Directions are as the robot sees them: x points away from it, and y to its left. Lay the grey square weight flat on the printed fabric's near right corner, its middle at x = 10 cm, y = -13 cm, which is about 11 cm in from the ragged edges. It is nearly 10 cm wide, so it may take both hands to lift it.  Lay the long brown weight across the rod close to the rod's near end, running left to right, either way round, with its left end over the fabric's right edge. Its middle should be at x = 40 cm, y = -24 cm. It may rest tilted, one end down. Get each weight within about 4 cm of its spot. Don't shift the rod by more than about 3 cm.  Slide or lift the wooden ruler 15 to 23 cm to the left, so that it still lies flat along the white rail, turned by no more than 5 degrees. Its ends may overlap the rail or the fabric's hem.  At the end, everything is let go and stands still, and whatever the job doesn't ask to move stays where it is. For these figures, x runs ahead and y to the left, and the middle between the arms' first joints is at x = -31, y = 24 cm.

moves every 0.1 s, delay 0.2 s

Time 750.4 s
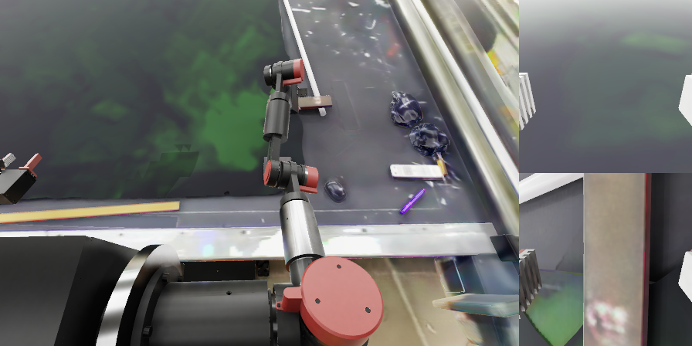C564 R536672415539579547507549413069e511620309 L320654339495533594600505503070e325646199

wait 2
R502498499e500500500
R505492495e500503498
R509485489499501500500e500507495
R511479483e500510492
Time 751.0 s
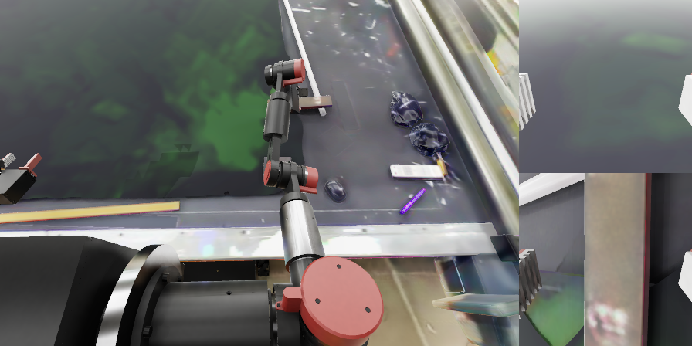C564 R538670414540579547507549413069e510621308 L320654339495533594600505503070e325646199

R511476478e499514489
R510477474e499515488
R508478473e499514488
R506480475e499512490
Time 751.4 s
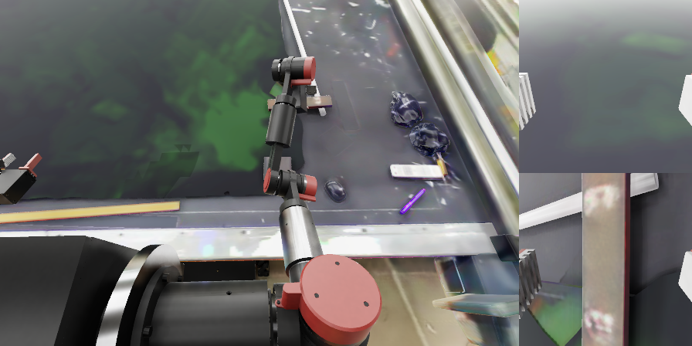C564 R543660405540579546506548413069e510625305 L320654339495533594600505503070e325646199

R503485480e499509492
R501492487e499506494
R501498495e500503497
hold
